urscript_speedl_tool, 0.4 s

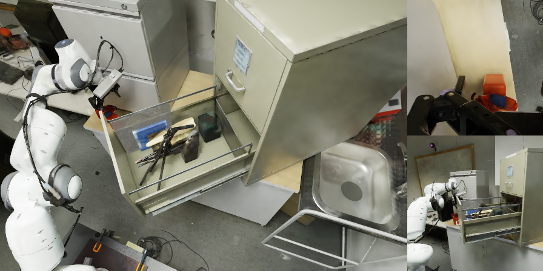R -439 841 745, 16 99 4, -53 12 -84, 90. Camera 1099, -1 83 56, 100 1 0

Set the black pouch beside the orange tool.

speedl(in_tool([0.174, -0.021, -0.161, 0.02, -0.15, 0.12]), a=5)
rq_move(0)
